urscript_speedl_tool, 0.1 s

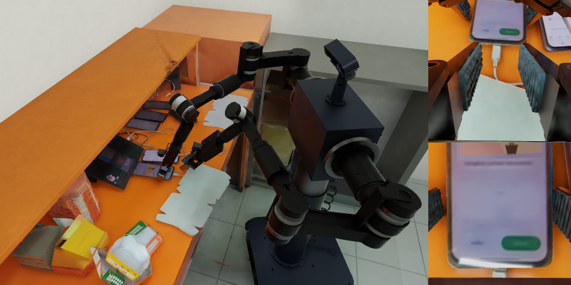R -225 938 878, -42 90 5, 18 3 98, 83. L -121 877 869, -70 71 8, 12 0 99, 31. Base. Camera 945, 0 66 75, 100 0 0

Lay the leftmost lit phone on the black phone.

speedl(in_tool([0.005, 0.000, 0.006, -0.03, 0.01, -0.02]), a=5) # right
rq_move(0) # right
speedl(in_tool([0.000, 0.000, 0.000, 0.00, 0.00, 0.00]), a=5) # left
rq_move(155) # left
set_base([0.000, 0.000, 0.00])
